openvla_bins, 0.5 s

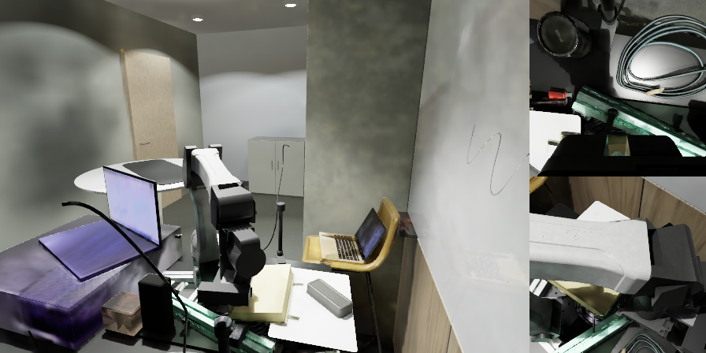R -60 280 685, -1 97 25, -100 -4 9, 0. Camera 585, 0 -97 -25

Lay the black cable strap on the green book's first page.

131 135 126 133 143 133 0
